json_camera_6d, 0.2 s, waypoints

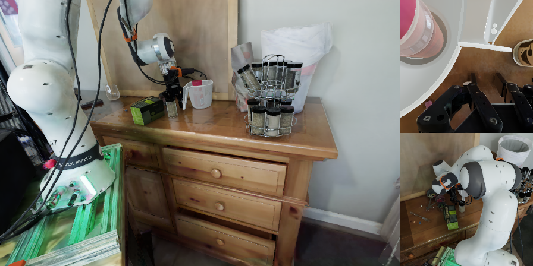R -112 -135 998, 21 95 22, -70 30 -65, 35. Camera 347, -9 -88 -46
{"arm": {"position": [-0.112, -0.135, 0.998], "rotation": [0.683, 0.019, -0.730, -0.700, 0.302, -0.647], "gripper": 0.035}}

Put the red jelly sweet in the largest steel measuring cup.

{"arm": {"position": [-0.116, -0.151, 0.997], "rotation": [0.686, 0.026, -0.727, -0.699, 0.301, -0.649], "gripper": 0.035}}
